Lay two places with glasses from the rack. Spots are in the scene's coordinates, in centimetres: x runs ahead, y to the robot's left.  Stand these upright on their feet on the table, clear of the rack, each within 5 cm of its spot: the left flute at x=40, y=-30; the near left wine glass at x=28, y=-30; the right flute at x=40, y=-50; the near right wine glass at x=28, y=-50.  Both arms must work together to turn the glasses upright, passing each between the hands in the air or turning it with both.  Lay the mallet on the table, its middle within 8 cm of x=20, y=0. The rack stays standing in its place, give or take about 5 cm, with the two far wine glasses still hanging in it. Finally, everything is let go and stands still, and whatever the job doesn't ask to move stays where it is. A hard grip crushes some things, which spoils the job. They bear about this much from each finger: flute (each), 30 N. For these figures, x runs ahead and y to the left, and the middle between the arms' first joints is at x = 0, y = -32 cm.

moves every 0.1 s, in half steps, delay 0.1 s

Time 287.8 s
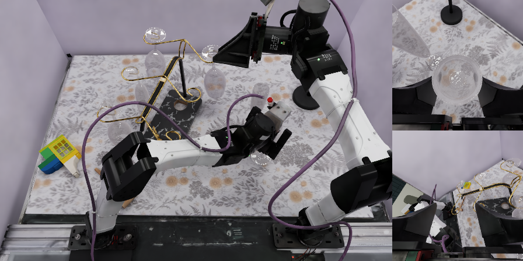C559 R508619374402503520518554582091 L552697365563546563571499430089

L491514494
L491510496
L494502497
L496498497
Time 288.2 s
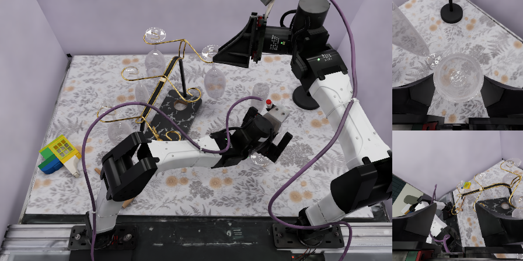C559 R508619374402503520518554582091 L551699365562547563571500430091

L496498497
L496498499
L479480482
L462462465
L444444447
L442420439
L454416439493502495500
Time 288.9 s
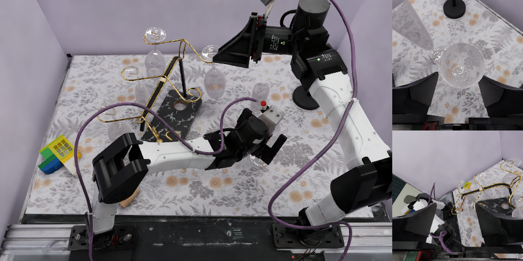C559 R508619374402503520518554582091 L544695361561548564572501430091

L459432444485502493500
L463460457468502494500
L466480462454504494500
L469484466443502492500
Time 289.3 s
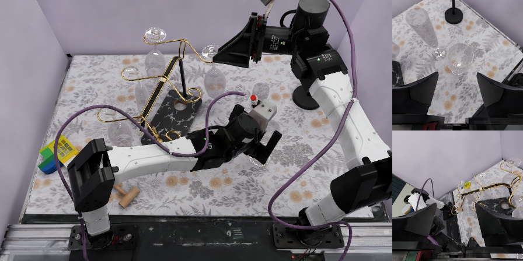C559 R508619374402503520518554582091 L538685354563549560572493430091

L470470472439500487500
L468446476440494481500
L462432471441490477500
L455422468446482474500
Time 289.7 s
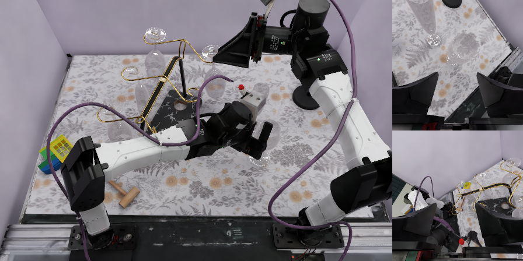C559 R508619374402503520518554582091 L534683354563559550574476437091

L448414471450476473500
L434410480456468474500
L424406493460464473500
L409408508462460473500
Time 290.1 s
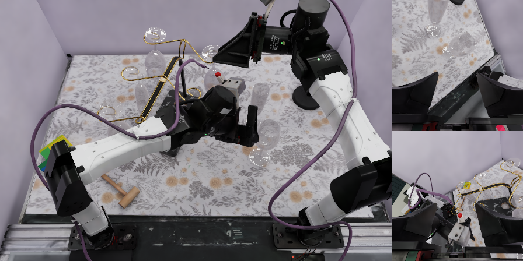C559 R508619374402503520518554582091 L524671353563562547578454457091

L397412518464458475500
L402424523467464478500
L413438521469470482500
L422450517472476485500
